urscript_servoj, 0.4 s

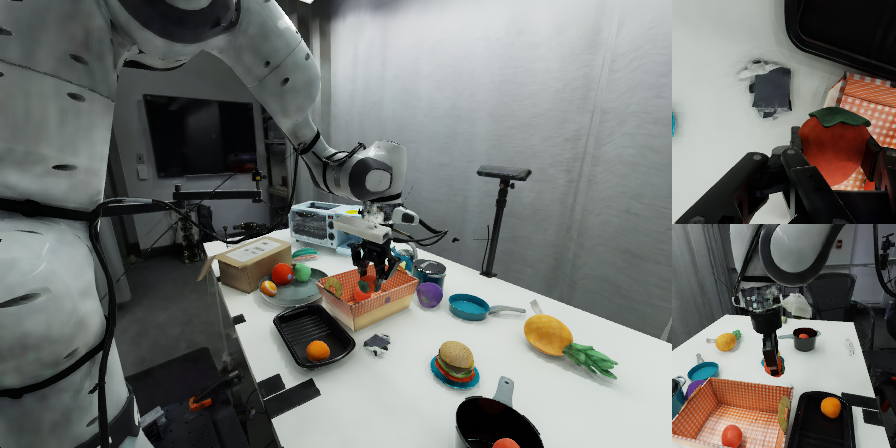R joints 3 15 1 -120 5 131 -9, 549 52 154, -10 7 -99, -17 98 8, 43. Camera 107 -411 486, 57 78 -26, 80 -60 -3
servoj([0.0453, 0.2702, 0.0217, -2.1031, 0.0939, 2.2833, -0.1611])
rq_move(129)

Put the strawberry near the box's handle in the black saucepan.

servoj([-0.0445, 0.2137, -0.0183, -2.1802, 0.0524, 2.2997, -0.4735])
rq_move(244)
